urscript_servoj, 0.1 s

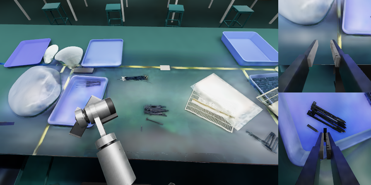R joints 144 -122 -101 -39 -1 67 -41, 494 114 36, 38 36 -85, 90 -37 24, 4. L joints -110 -80 109 -134 -13 130 -28, 404 397 133, 33 0 -94, -1 -100 0, 24. Camera 274 -154 584, 55 1 -83, 3 -100 0
servoj([2.5185, -2.1247, -1.7673, -0.6772, -0.0238, 1.1779, -0.7114]) # right
rq_move(243) # right
servoj([-1.9171, -1.3992, 1.9081, -2.3367, -0.2252, 2.2758, -0.4816]) # left
rq_move(188) # left

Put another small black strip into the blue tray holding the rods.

servoj([2.5142, -2.1266, -1.7672, -0.6468, -0.0247, 1.1402, -0.7028]) # right
rq_move(201) # right
servoj([-1.9149, -1.3931, 1.8975, -2.3362, -0.2323, 2.2728, -0.4744]) # left
rq_move(186) # left
